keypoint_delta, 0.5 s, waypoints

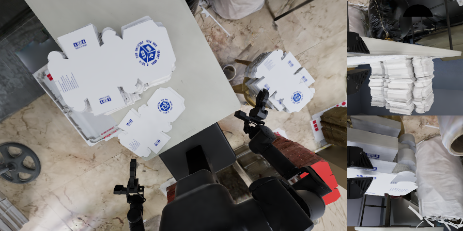R 532 920 -80, 36 44 82, 21 -90 39, 16. L -226 773 -460, 6 5 100, 10 -99 4, 28. Camera 781, 0 97 -24, 100 0 0

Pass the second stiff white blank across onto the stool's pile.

R502479503489534477495529492 L503516535494501498503476502
